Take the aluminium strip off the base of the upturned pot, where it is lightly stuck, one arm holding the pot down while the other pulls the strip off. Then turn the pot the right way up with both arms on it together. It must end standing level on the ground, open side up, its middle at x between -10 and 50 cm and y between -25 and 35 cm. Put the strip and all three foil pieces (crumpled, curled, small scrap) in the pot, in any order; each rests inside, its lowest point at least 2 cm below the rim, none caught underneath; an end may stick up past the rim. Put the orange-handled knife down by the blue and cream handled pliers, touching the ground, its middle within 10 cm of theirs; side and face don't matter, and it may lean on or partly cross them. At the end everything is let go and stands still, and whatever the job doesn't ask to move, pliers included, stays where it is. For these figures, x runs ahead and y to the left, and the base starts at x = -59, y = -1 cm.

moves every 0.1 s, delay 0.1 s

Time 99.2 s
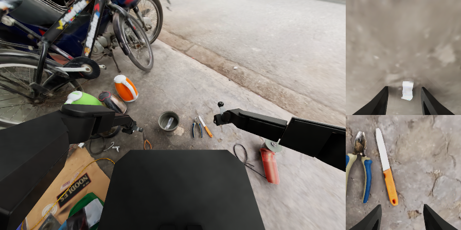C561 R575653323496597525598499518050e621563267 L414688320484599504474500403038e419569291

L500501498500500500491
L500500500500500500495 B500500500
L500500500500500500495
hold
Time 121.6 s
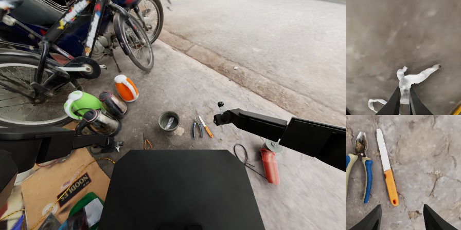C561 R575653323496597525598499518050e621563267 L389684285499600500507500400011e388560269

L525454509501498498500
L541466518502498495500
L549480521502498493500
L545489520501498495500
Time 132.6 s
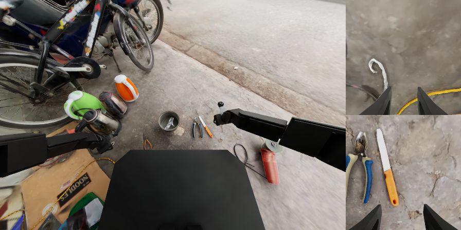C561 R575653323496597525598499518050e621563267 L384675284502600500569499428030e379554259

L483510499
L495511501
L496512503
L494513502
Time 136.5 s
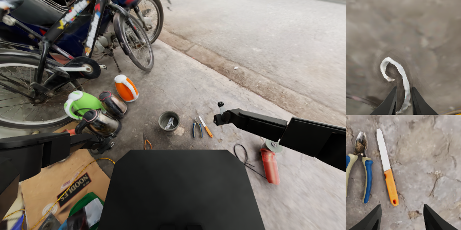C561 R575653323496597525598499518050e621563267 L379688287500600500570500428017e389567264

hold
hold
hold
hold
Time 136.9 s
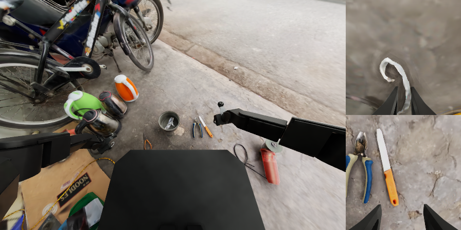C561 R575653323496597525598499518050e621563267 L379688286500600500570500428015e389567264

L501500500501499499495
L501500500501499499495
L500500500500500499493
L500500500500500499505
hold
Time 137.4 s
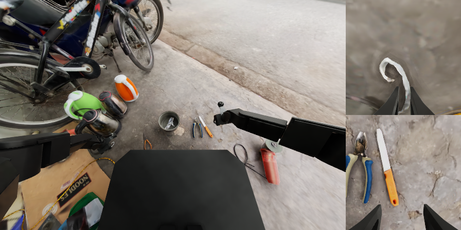C561 R575653323496597525598499518050e621563267 L379688286500600500570500428012e389567264

hold
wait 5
L501487499
L503475498
L515460501
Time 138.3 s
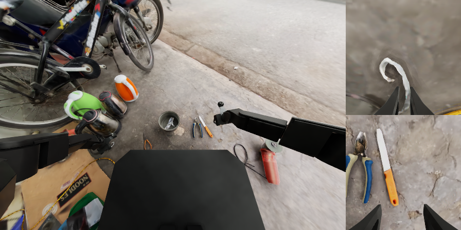C561 R575653323496597525598499518050e621563267 L379686285499600500570500428012e387564263

L527453509
L545465519503502495500
L550479527505502494500
L546489524503501496500
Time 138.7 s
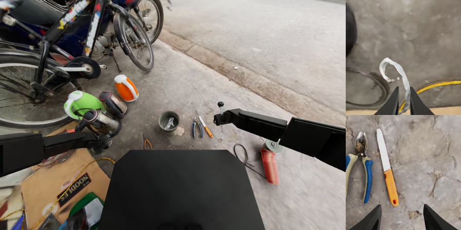C561 R575653323496597525598499518050e621563267 L387672287499600500571501429012e377552258

L534493518502501497500
L536493522503501497500
L539493523502501497500
L548491526503502496500
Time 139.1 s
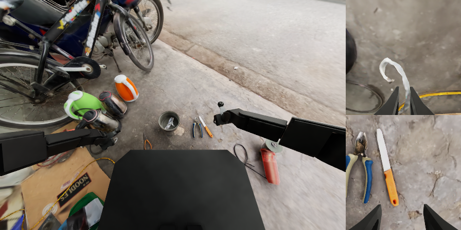C561 R575653323496597525598499518050e621563267 L395670290499600500571501430012e378552259

L539493523503502496500
L538492520502501496500
L536492520
L545490525503501497500
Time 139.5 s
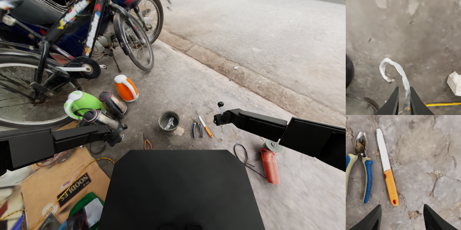C561 R575653323496597525598499518050e621563267 L407667295500600501571501430012e380554262

L540491522504502496500
L537491520503502496500
L534491520
L544489525503501497500
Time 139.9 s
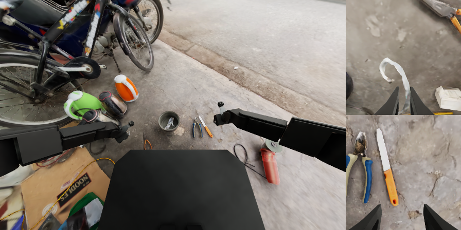C561 R575653323496597525598499518050e621563267 L418665300501600502571501430012e383556265

L540490522503502496500
L537491519502502496500
L534491520
L543488524503500498500
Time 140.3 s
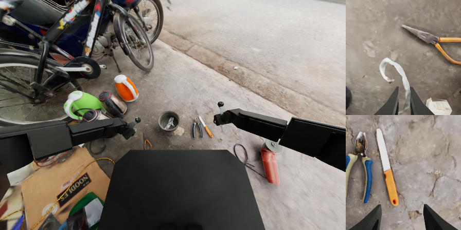C561 R575653323496597525598499518050e621563267 L429663305503600503571500429012e386559268

L538489521503501497500
L537490518502502496500
L534491519
L543489524503501498500
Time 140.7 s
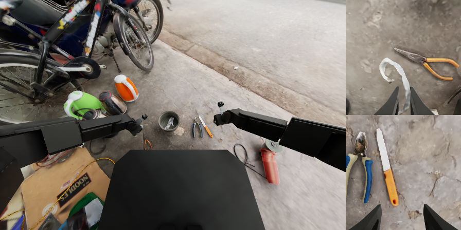C561 R575653323496597525598499518050e621563267 L440661310504600504571500429012e391562273

L536490521503501497500
L534491519503501497500
L533492519
L543490523502501498500
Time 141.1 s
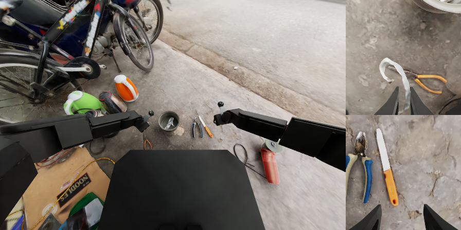C561 R575653323496597525598499518050e621563267 L450659314506600506571500429012e396564276

L535491520502502497500
L529493520
L528496521502499500500
L539495524
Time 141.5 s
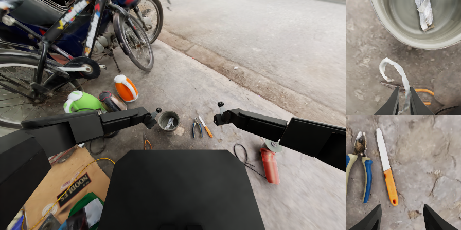C561 R575653323496597525598499519050e621563267 L462657319508599507570499428012e403567281

L534493519502501498500
L529494520
L528497521502499500500
L537497524
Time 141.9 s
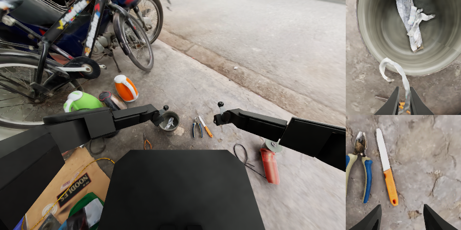C561 R575653323496597525598499518050e621563267 L474657324509599508570499428012e411569286

L533495518
L524506517502500499500
L518519516
L516523514
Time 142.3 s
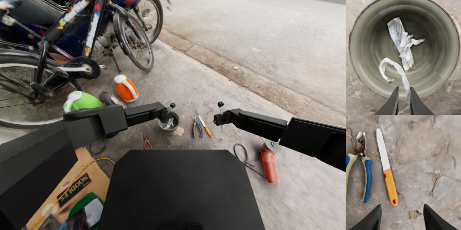C561 R575653323496597525598499518050e621563267 L485658329511599509569499428012e421572290

L512525508
L503529503
L496531498
L497522496
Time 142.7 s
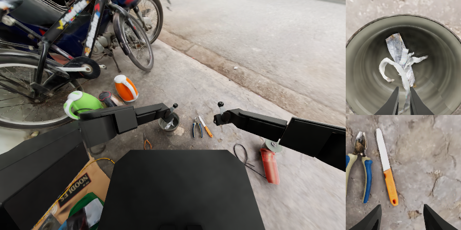C561 R575653323496597525598499518050e621563267 L488668332512599510570499429012e430575291

L501516499
L503514502
L503514500
L502513498
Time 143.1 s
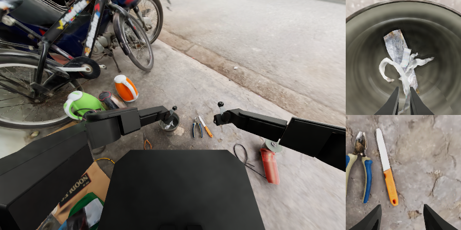C561 R575653323496597525598499518050e621563267 L488673332512599510571499429012e434577291

L501512498
L501508499
L503507499
L504508499
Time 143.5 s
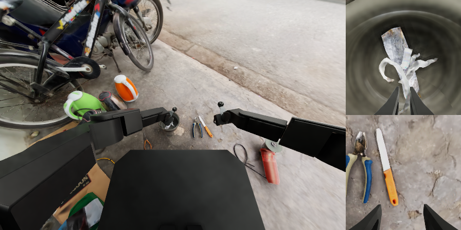C561 R575653323496597525598499518050e621563267 L488676332511599510571499429012e436578290

L504510499
L504508499
L502505499
L502502500
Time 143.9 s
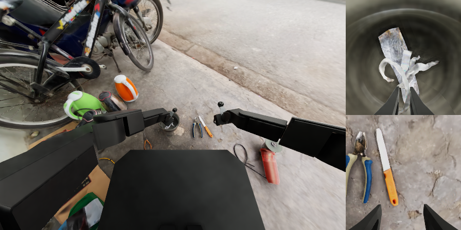C561 R575653323496597525598499518050e621563267 L488678332511599510571499430012e438578290

L503501500
L503502500
L503502500
L504501500
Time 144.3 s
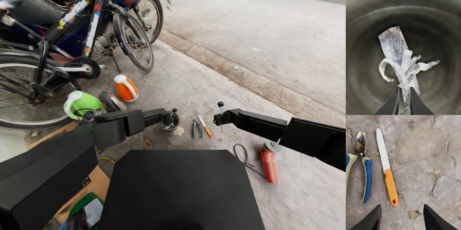C561 R575653323496597525598499518050e621563267 L488679332510599510570499429012e438578290

L503500501
L501500501
hold
hold
L500499501501500500516
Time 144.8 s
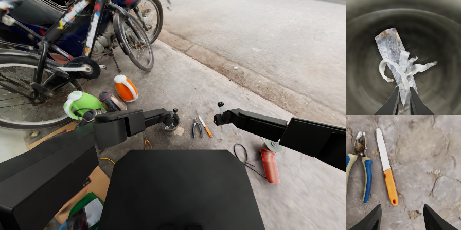C561 R575653323496597525598499518050e621563267 L489679331510599509570499429012e439578290

L500498501501500500516
L501492500500500499514
L500487500500500499506
L500472500
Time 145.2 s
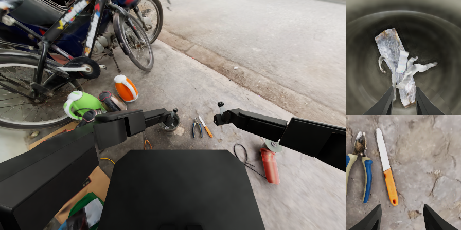C561 R575653323496597525598499518050e621563267 L491677330510599509569499428027e437578291

L493459504
L493445509502499498500
L499437510503500496500
L502438509506501493523
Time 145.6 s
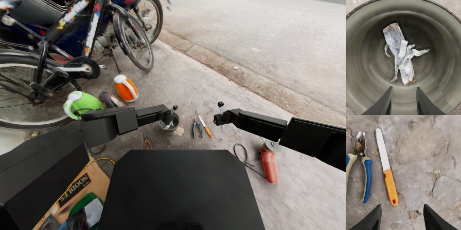C561 R575653323496597525598499518050e621563267 L488661331508599509570501429028e427573291

L499442509508500490523
L495456506507500492523
L493466506505500494512
L496480505503500497508
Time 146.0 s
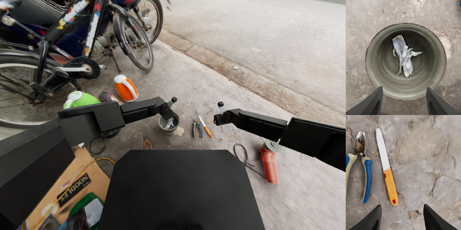C561 R575653323496597525598499518050e621563267 L488645332518597517569500428056e417568290

L496488505
L495494505
L494495505
L494495505
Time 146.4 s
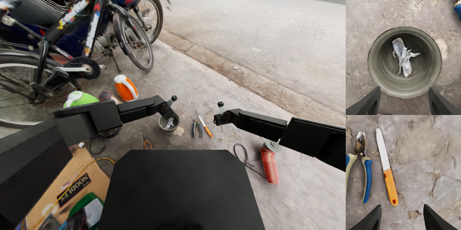C561 R575653323496597525598499518050e621563267 L489643332519597517569500427057e416567290

L494495505
L495496505
L497498503
hold
hold
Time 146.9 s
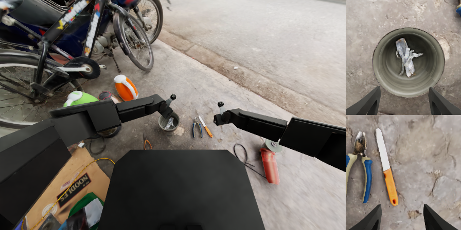C561 R575653323496597525598499518050e621563267 L487642333519596519569500428057e415567290

hold
hold
hold
hold
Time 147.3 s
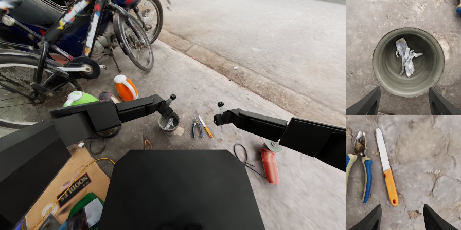C561 R575653323496597525598499518050e621563267 L487642333519596518570500428057e415567290

hold
hold
hold
hold
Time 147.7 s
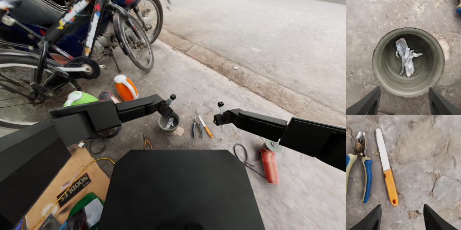C561 R575653323496597525598499518050e621563267 L487642333519596518570500428057e415567290

hold
hold
hold
hold
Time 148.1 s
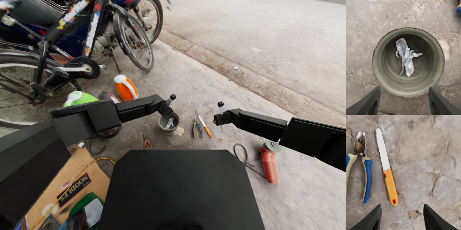C561 R575653323496597525598499518050e621563267 L487642333519596518570500428057e415567290

done
